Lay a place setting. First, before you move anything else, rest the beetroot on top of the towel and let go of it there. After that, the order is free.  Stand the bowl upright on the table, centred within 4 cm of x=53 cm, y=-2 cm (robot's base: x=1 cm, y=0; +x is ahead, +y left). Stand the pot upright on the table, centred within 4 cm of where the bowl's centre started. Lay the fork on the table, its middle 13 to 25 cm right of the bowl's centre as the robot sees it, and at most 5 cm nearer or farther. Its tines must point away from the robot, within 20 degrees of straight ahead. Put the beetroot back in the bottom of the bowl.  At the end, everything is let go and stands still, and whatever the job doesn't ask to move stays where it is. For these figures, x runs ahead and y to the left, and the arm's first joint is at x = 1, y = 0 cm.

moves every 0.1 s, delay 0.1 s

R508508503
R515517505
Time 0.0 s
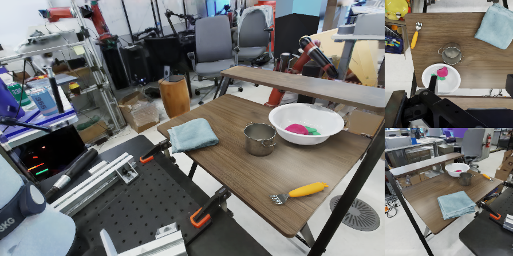C533 R498486352518598506442506581086e391425274

R525527508
R532534510500501501500
R537537510
R530527507499501501500
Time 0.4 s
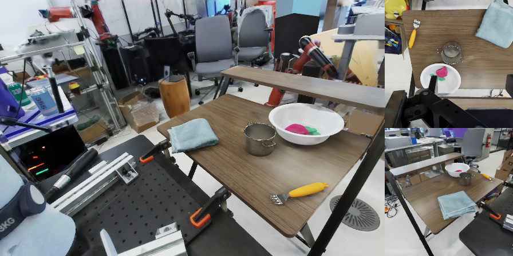C533 R503493354517598507442505582086e395423277

R531527507499502501500
R533526507
R538527508499503500500
R534521507
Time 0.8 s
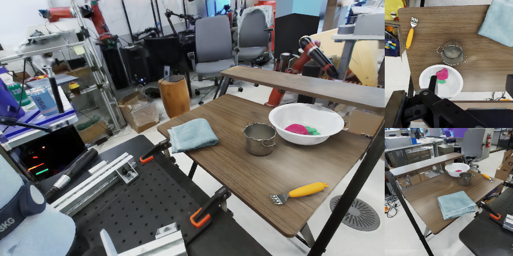C533 R510503357515599506444504583086e404420283

R536523508498503501500
R538524509498503501500
R542527511498503501500
R537522509499503500500
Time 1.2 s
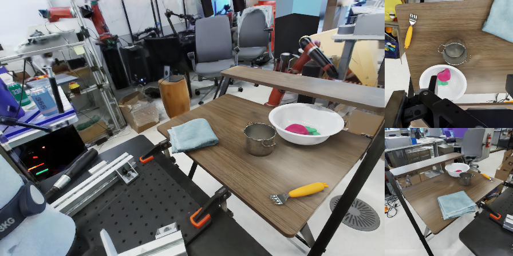C533 R517511359513599505445503584086e412419289

R538524509499503501500
R539526510499503501500
R541529511499503501500
R535523510499503500500
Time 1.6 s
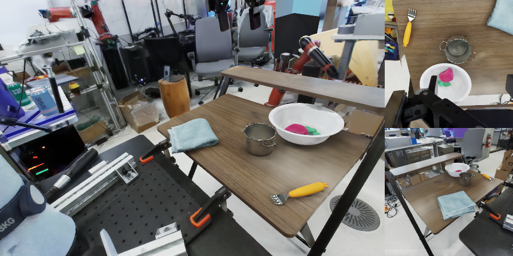C533 R526520362512599504447503585086e422419295

R536525510499503501500
R538526511499504501500
R541529512499504501500
R536524511500504501500
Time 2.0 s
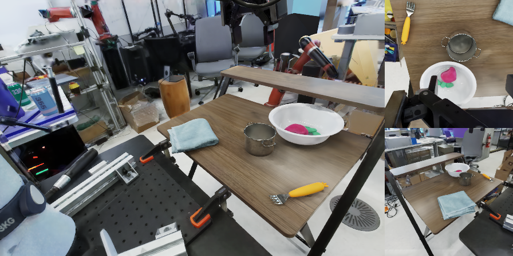C533 R534529364510599502448503586086e433421303

R537526512500504501500
R538528513500504501500
R540530514500505501500
R535525512501504501500
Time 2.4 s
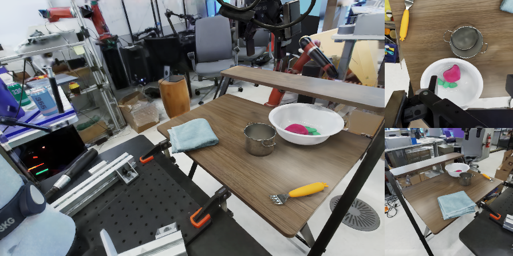C533 R541537366508600501450503586086e442425308

R536527513501504501500
R536529513501505502500
R539532515501505502500
R533526513501505502500
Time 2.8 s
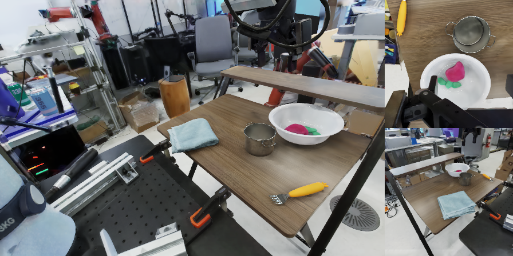C533 R549546369507600500452503587086e451430313

R534529514501505502500
R535531514502505502500
R537534514502505502500
R532528512501504502500
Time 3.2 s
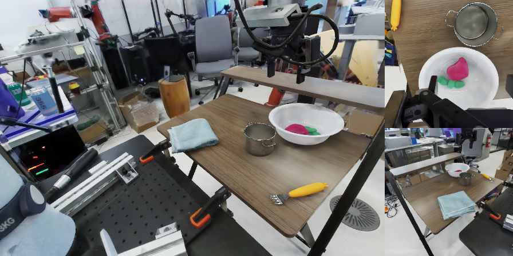C533 R557555371505600499454503589086e460437318

R532530512501504502500
R531532513501504502500
R532536513501505502500
R528530511501505502500
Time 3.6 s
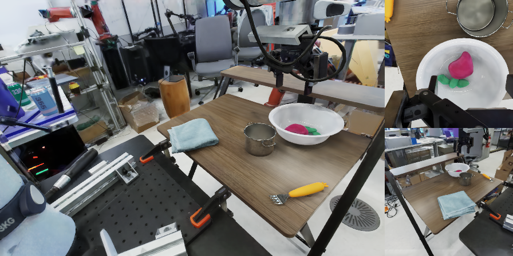C533 R564565373503600499455502590086e468445322

R526532510501504502500
R523530509501504502500
R521528509501504502500
R519525508501504502500
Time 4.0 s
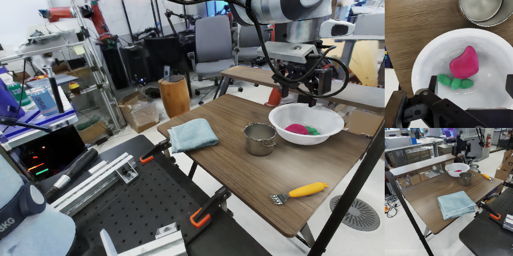C533 R569575375502600499457502590086e474454326

R517521507501504502500
R513513506501503502500
R510510505501503502500
R508507504501503502500
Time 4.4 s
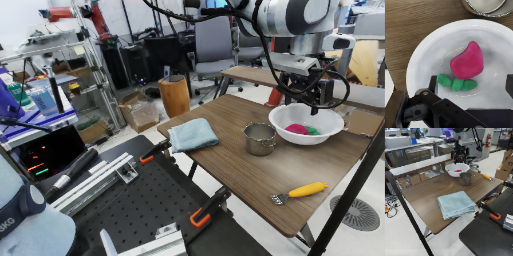C533 R572582377502600499458502591086e478461327

R506507503501503502500
R506507503501503502500
R505508502501503502500
R505508502501503502500
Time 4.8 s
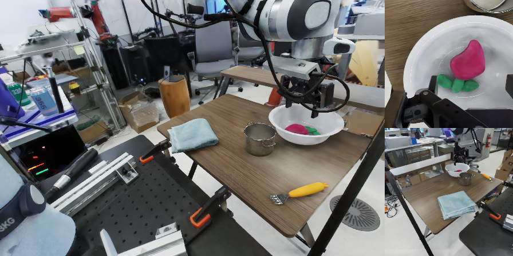C533 R573585377501600499458502591086e479463328

R505507502502503501500
R505504503502503501500
R505501503502502501500
R505499503
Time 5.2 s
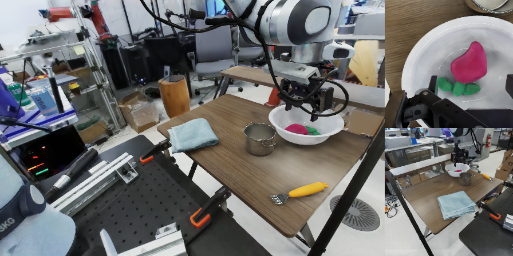C533 R573587377500600498459502591086e480465328

R505499503
R505499503
R505499503
R504499503
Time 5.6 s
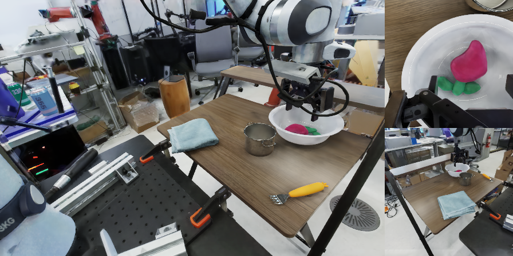C533 R574587377501600499459501591086e480465328

R502500502
hold
R498500501
R498500501
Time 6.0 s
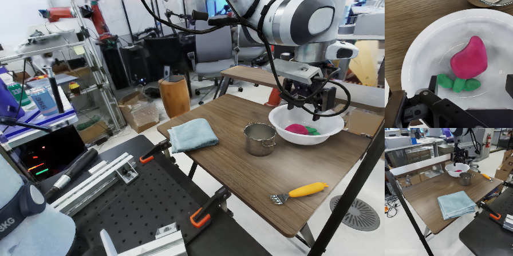C533 R575587377500600500460500592086e481466328

hold
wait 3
R498509500
R496519502500501500500
R496533502
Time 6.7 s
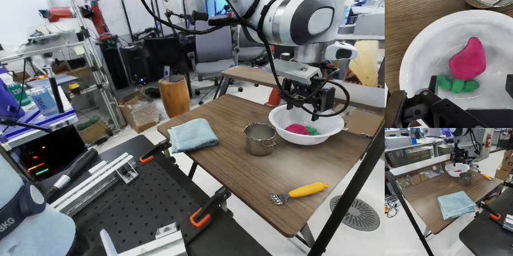C533 R574587378499600500460500592086e481467328

R498544502
R502542503
R505537504
R506524505501501497493
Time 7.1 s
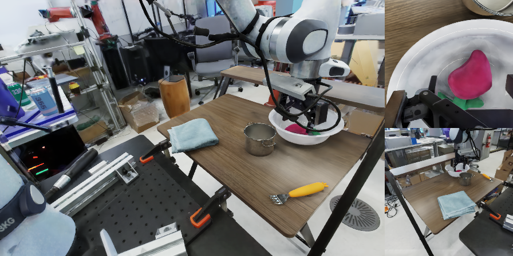C533 R572600377497600499460500592086e483472329

R507513505501501497493
R507505505501501497492
R507501504501501497500
R506500504501501497495
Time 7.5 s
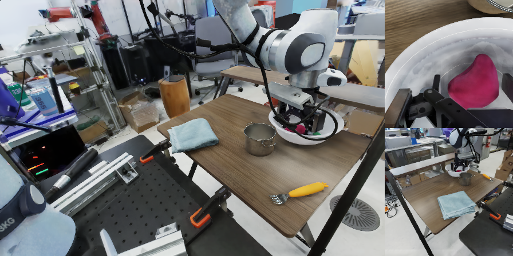C533 R572603377497600499460500592078e484476330

R504501503
R504501503500501497460
R503502503500501498460
R503502502500501498460
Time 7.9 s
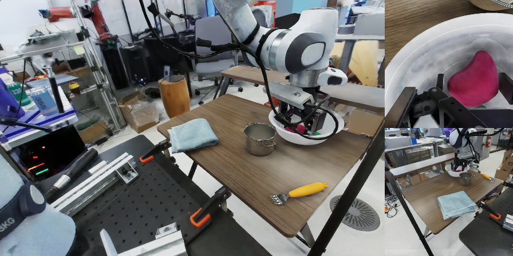C533 R573603378498600500460499592066e484476330

R502501502500500498460
R501501501500500499460
R500501500499500499460
R499501499499500500460
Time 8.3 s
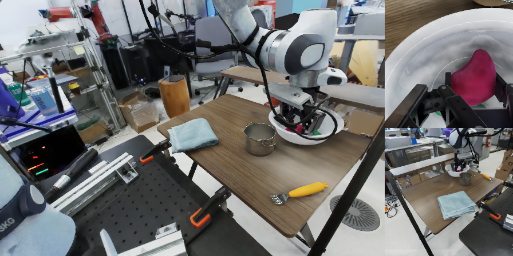C533 R574603379500600501461499592053e484476330

hold
R500500498
R500500497
R500500497
R500492497
R500484498
R500469498
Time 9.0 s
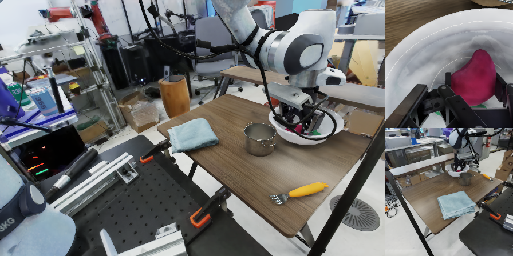C533 R574603379500600500461500592053e484476330

R499454498
R497450497
R493452495
R490466494
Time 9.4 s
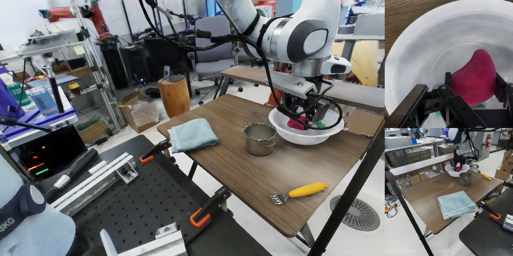C533 R576595380502600501461500592053e483472330

R488480492
R487491492
R487495492
R488495492
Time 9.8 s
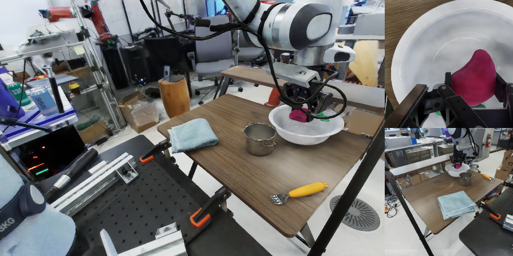C533 R576590380501600501461500592053e482469329

R491493494
R494492495
R497493497
R499497499
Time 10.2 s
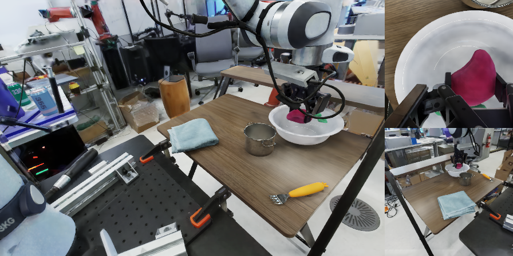C533 R574588379500600500461500592053e481467329

R500500500
R501502500
R501503500
R502502501
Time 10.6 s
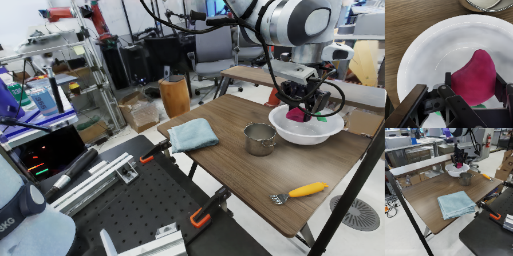C533 R573587378499600500461500592053e480466329

R503502501
R503502502
R503502502
R503502502
R503502502
R498494503
R493486503501499499490
R479481505501495499490
R465477506501491499490
R461478505501490500490
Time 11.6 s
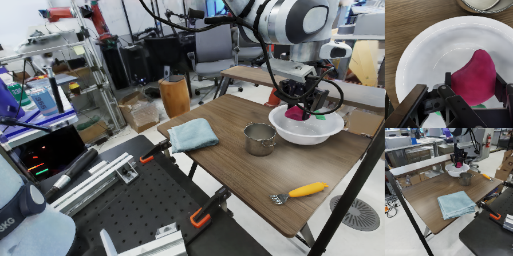C533 R571586379500600499460501591053e479464329

R453481505501485500490
R449484504501482500490
R449487502501480500490
R447489502502479500490
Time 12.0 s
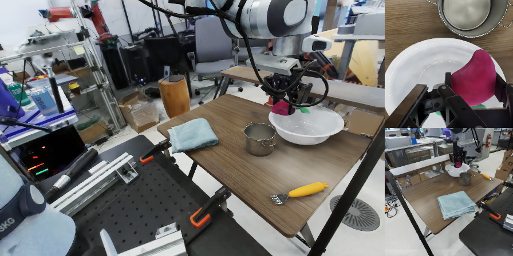C533 R560582382500600498449501586053e474456329

R446489502502478500490
R448490502502479500490
R448490502502479500490
R447491502502479500490
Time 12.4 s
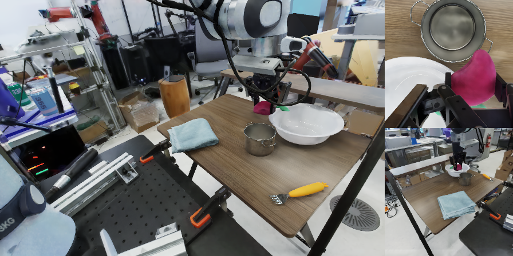C533 R546581385499600498434501575053e468448327

R450491502502479499490
R450492502502479499490
R449492502502478499490
R451492502502479499490
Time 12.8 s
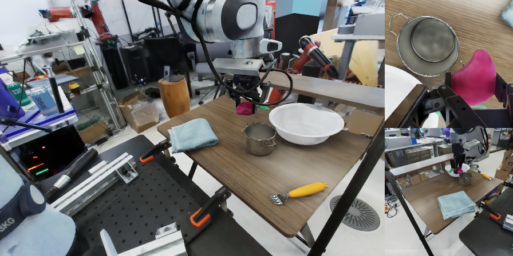C533 R533580387499600498421500561053e463443326

R451493502502479499490
R450494503502479499490
R453494502502480500490
R453496503502479500490
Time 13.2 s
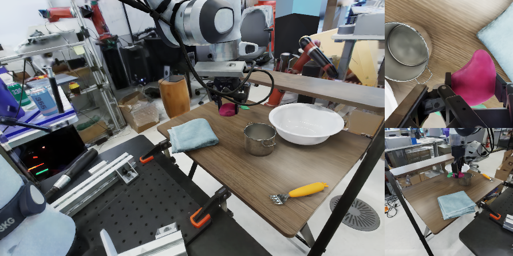C533 R518581389499600498411500545053e458439325

R453497503502478499490
R456498503502479499490
R455501503502479499490
R455503504502479499490
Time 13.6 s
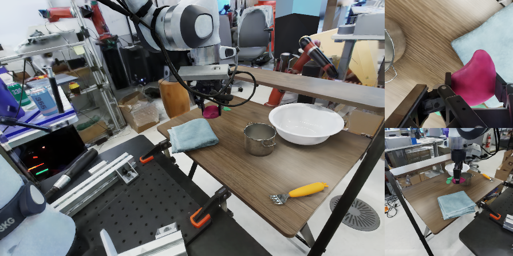C533 R505582392499600498404499527053e454436325

R459504503502480499490
R460509503502481499490
R464512503502483499490
R471511503502487499490
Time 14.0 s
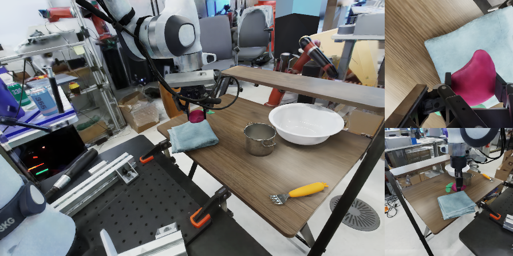C533 R492586393499600498400500509053e452435326

R479515503503491500490
R487517503503494500490
R492519503502495500490
R495518503502497500490
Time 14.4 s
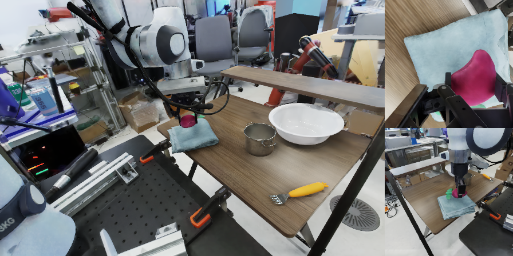C533 R485590394500600498400500501053e451436328

R498514503
R501511503
R503510504
R503509504
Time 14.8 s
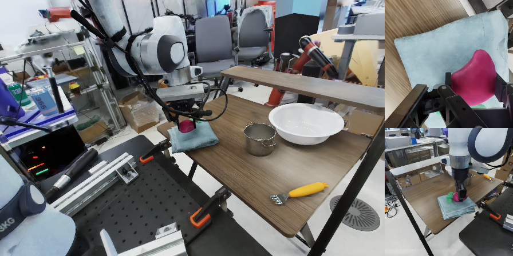C533 R483594393499600498400499499053e453438331

R503510505
R503511505
R504510506
R504507506
